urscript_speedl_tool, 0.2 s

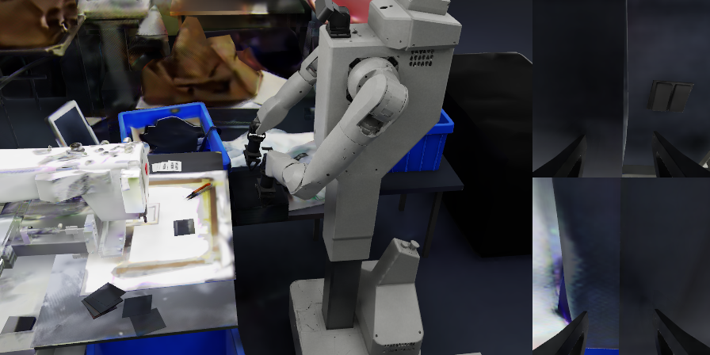R -79 1415 2164, -18 98 -4, 21 0 -98, 51. L -16 1421 1887, -17 98 -5, 20 -1 -98, 51. Base. Head -8 55. Camera 1540, 0 56 83, 100 0 0

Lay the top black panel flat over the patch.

speedl(in_tool([0.003, 0.005, 0.011, -0.01, 0.00, 0.01]), a=5) # right
rq_move(107) # right
speedl(in_tool([0.031, 0.012, 0.020, -0.02, 0.03, 0.01]), a=5) # left
rq_move(107) # left
set_base([0.000, 0.000, 0.00])
set_head([0.00, 0.00])
